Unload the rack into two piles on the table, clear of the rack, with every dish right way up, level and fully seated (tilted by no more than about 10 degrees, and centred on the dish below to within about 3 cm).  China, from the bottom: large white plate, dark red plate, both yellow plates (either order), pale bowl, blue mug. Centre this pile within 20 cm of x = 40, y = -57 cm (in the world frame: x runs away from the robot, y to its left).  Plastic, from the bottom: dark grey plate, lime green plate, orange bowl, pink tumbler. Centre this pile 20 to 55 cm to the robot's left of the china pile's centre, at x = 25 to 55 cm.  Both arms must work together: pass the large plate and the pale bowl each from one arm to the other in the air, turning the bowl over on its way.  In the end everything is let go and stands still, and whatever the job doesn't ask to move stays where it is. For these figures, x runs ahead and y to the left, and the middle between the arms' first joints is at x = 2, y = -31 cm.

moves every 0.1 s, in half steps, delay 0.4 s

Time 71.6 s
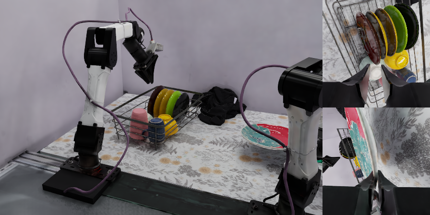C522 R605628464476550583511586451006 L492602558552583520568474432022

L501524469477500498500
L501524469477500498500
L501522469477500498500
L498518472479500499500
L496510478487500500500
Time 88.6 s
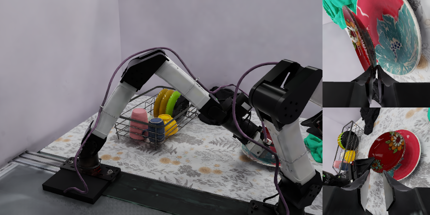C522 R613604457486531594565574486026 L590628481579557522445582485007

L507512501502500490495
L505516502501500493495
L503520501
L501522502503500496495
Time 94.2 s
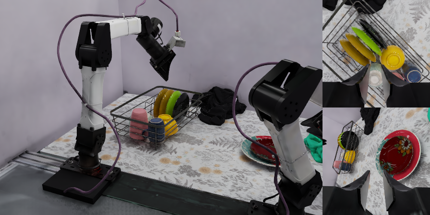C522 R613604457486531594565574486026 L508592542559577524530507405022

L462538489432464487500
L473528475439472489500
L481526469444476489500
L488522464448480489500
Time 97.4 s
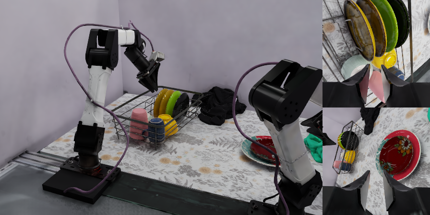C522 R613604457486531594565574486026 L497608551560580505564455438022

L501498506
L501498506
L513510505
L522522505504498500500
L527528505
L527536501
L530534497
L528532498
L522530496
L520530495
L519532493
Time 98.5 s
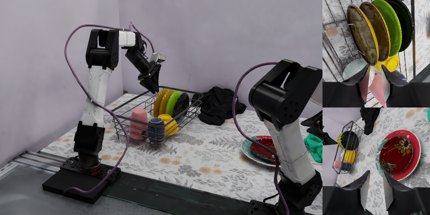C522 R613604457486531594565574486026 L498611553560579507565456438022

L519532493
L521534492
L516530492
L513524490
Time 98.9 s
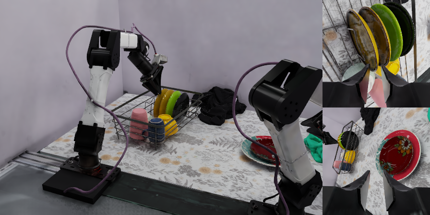C522 R613604457486531594565574486026 L501613554561579508565457437022

L511520490
L510516489
L509516487
L509518487
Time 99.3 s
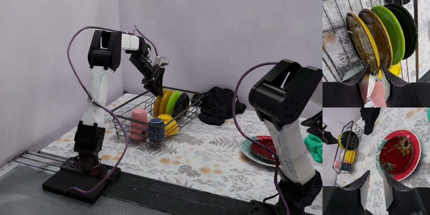C522 R613604457486531594565574486026 L502615554561579508565457437022

L507514488
L504508494
hold
hold
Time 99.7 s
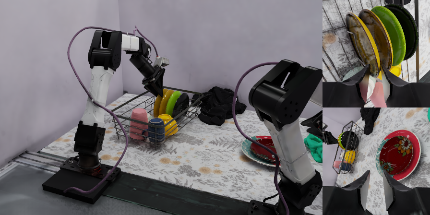C522 R613604457486531594565574486026 L503616554561579508565457438022

hold
hold
L500498500500500500478
L500498500500500500478
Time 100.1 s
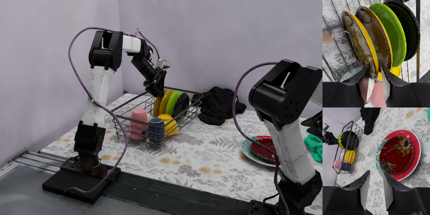C522 R613604457486531594565574486026 L504618553560580507565457438022

L500496500500500500487
L500498500500500500495
L501472497503502496495
L502444495505502496495
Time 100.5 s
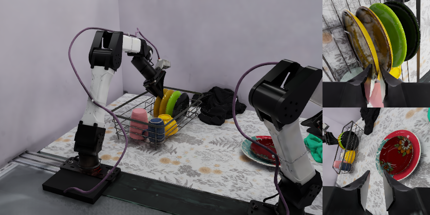C522 R613604457486531594565574486026 L504618553560580507565457438010

L502410490514502491495
L501376484522502485495
L500346482536504479495
L502358486535504479495
L504352480539506475495
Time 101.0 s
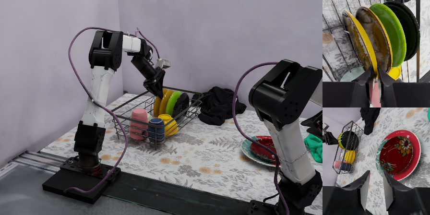C522 R613604457486531594565574486026 L504618553560580507565457438006

L510366478541510474496
L511370477545512473496
L522374472550520474496
L533378471555526476496
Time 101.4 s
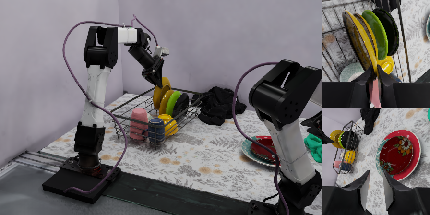C522 R613604457486531594565574486026 L503602551563576516563461433006

L550404466557534485496
L565430459556540492496
L575454452555542499496
L575466454556542502496
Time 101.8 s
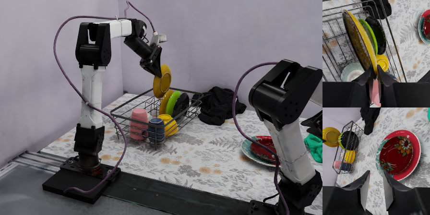C522 R613604457486531594565574486026 L502590547568569525560467427006

L576474451554540503496
L576478456557538504496
L574478461556534502495
L576484460554534503496
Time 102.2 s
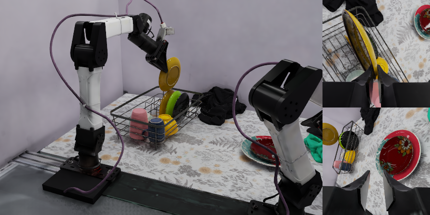C522 R613604457486531594565574486026 L510585540573564526546482413006

L573478468555530501496
L577484462551530500495
L578492459548530499496
L575486467550528499496
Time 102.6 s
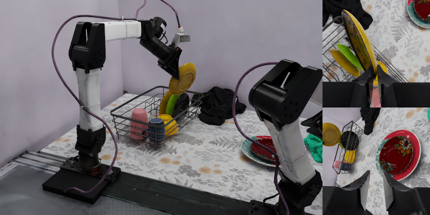C522 R613604457486531594565574486026 L521588531573564522529501404006

L575480476553526495496
L577476480552524493496
L581482480551524492496
L581486480549524492496
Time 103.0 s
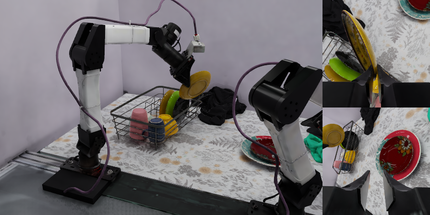C522 R613604457486531594565574486026 L532593521572566519511516402006

L584494481548524495496
L586498480547524496496
L585498478546524494496
L584498476546524494496
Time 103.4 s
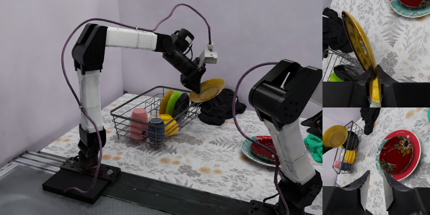C522 R613604457486531594565574486026 L541597513573566519496532406006

L584496476545524492496
L586496477545524492496
L586496477545524492496
L588496476545524492496
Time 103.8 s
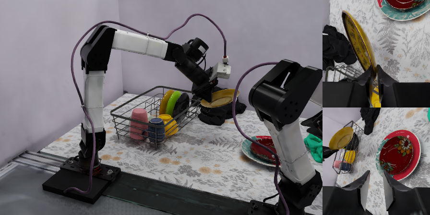C522 R613604457486531594565574486026 L551603506572567518480545413006

L590492476544524490496
L592486475546526490496
L597478477545526488496
L602470477546528485496
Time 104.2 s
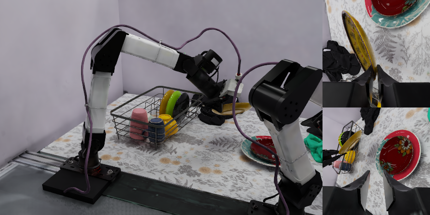C522 R613604457486531594565574486026 L560610498570569518465555424006

L604466478547528482496
L600470478547530482496
L581458489538520482496
L577458490536520483496
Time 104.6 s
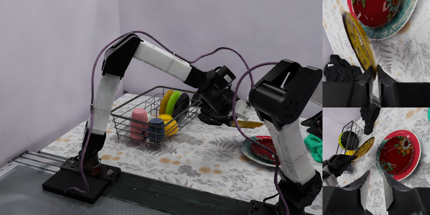C522 R613604457486531594565574486026 L568620491567572517450561439006

L573452495534518482496
L574452494533518480496
L566452495526514481496
L559454494522512481496
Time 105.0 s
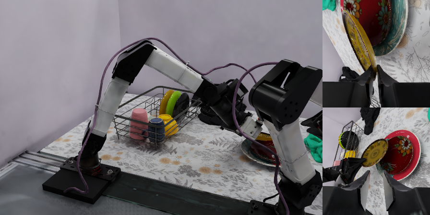C522 R613604457486531594565574486026 L577627485567572517439567457006

L555450501519510480496
L554448501518508478496
L554448501518508478496
L553450500518508478496
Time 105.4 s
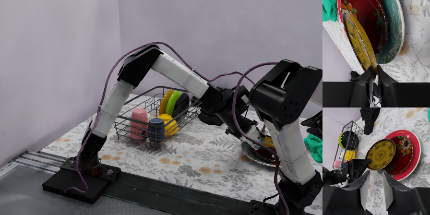C522 R613604457486531594565574486026 L581630483567572518434569469006

L555450499517508479496
L555448499517506479496
L552444502514504478496
L548440504511502477496
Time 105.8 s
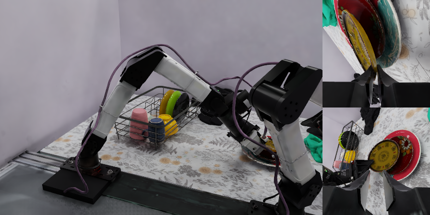C522 R613604457486531594565574486026 L583632482567572518432569475006

L545436506511502477496
L543436507509500476496
L543436507509500476496
L543436507509500476496
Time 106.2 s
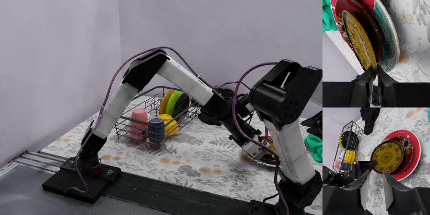C522 R613604457486531594565574486026 L585634481567572518430569480006

L538440506508500479496
L528456503506500484496
L513476500503500492496
L503492501
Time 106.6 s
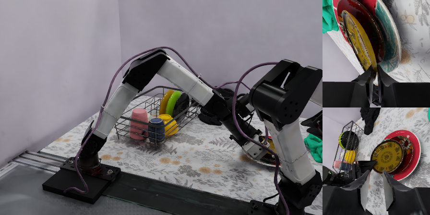C522 R613604457486531594565574486026 L586633481568571519432571482006

hold
hold
hold
L499516498500500500496
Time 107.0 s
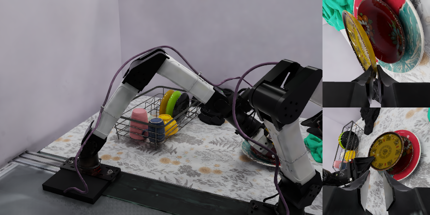C522 R613604457486531594565574486026 L591627481574564521438577484006

L501530497
L502540495501500497496
L500542496
L495552494
L490556493
L491556495
L489556496500500504496
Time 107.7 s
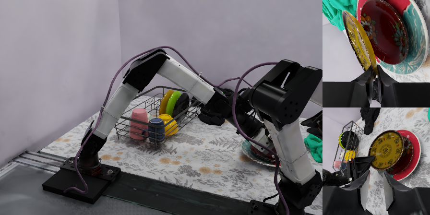C522 R613604457486531594565574486026 L592626481576562521440579484006

L489556494
L487556495
L489552494
L489546494
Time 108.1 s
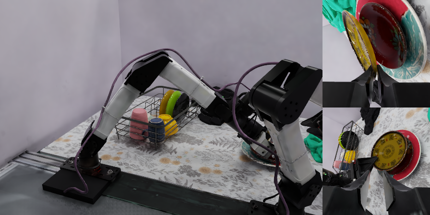C522 R613604457486531594565574486026 L593629481577561521441579485006

L488540497
L486536498
L484536499
L484536499
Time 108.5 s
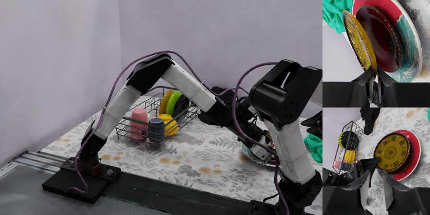C522 R613604457486531594565574486026 L593632480577560521442580485006

L484536499
L484534499501500506496
L490526498
L496512500
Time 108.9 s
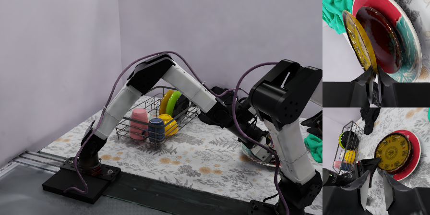C522 R613604457486531594565574486026 L594632480577560521442580485006

hold
L503492501
L503492501
L500494500
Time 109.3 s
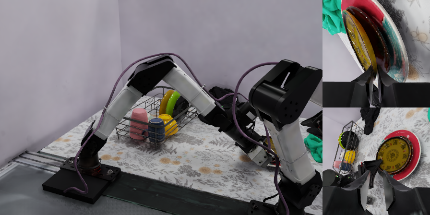C522 R613604457486531594565574486026 L591637480575562521439578485006

L500494500
L500496500
L500496500
L500496500
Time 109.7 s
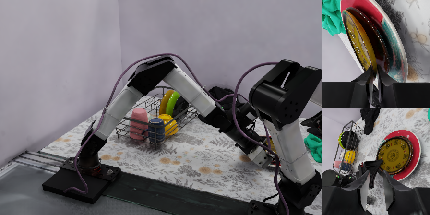C522 R613604457486531594565574486026 L592637480575562521440578485006

L500496500
L500496500
L503492501500500500518
L504490500498500501518
L500486500496502511515
L495482498493502519500
L484474494491500528500
L471476489488500536500
L452474492485498538500
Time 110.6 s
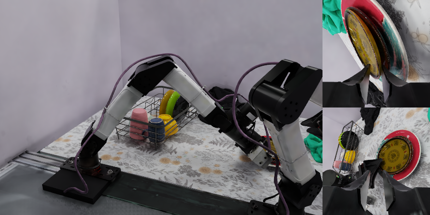C522 R613604457486531594565574486026 L592637480575562522440579485022

L435474493482494537500
L420470498476488529500
L412456501472482520500
L411448513465474510500
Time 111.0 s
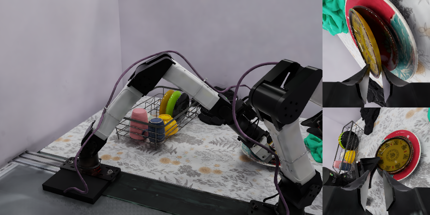C522 R613604457486531594565574486026 L592632480571568521434574485023

L402460526460466508500
L392486539454460510500
L390506543453458513500
L391514540451458514500
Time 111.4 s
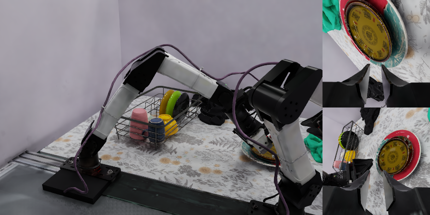C522 R613604457486531594565574486026 L586626479564574519429567478023

L393510537450460512500
L397504535451462509500
L397502535451462508500
L397504535451462508500
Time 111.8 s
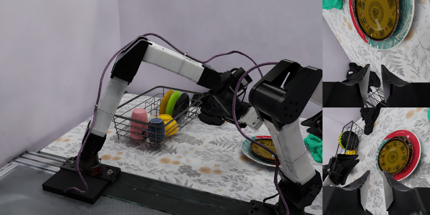C522 R613604457486531594565574486026 L577617485565574520437566459023

L399506534451464508500
L400510531451464509500
L402512530451466509500
L403512528449466508500
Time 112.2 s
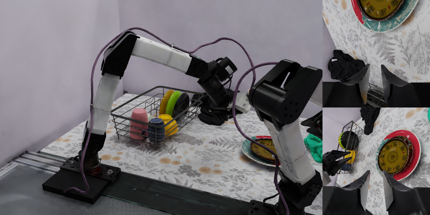C522 R613604457486531594565574486026 L564613495563575520451558435023

L402512526449468508500
L402514526448468507500
L403514523448468507500
L406514522445468506500
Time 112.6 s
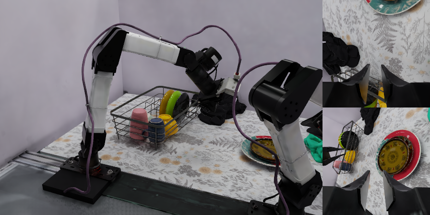C522 R613604457486531594565574486026 L553609504563576520466549420023

L408514521445468506500
L412510519444468504500
L417500521445468501500
L422490523447468496500
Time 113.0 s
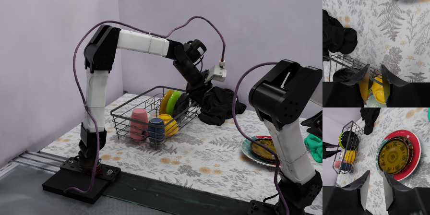C522 R613604457486531594565574486026 L542606514562576519483537409023

L427488523447466496500
L427496523443466496500
L430502520441466497500
L432512521438464496500
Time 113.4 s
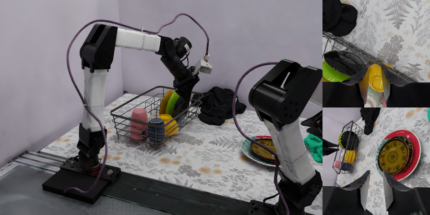C522 R613604457486531594565574486026 L529606523559579518501521402023

L433518518437464497500
L436518514434464496500
L441514515435462493500
L445514510434462491500
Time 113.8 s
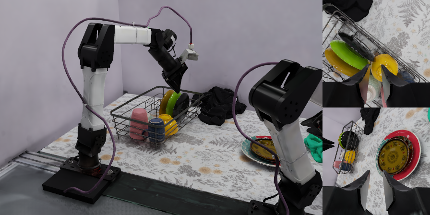C522 R613604457486531594565574486026 L519602534560578519520508402023

L449514504435462488500
L468514488445472490500
L474514486445474490500
L481514482447476491500
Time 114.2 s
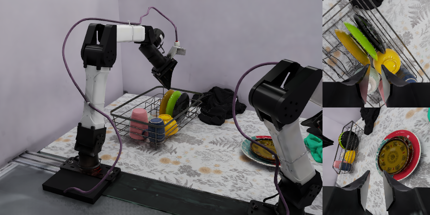C522 R613604457486531594565574486026 L511602542559579517537492407023

L484512485452478492500
L482520486454478491500
L487520482455480493500
L492518482458482491500
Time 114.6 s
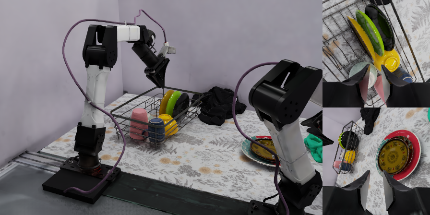C522 R613604457486531594565574486026 L504603547559579515551477417023

L499518478464488493500
L503520474468492493500
L508522474471494494500
L511526475472496493500
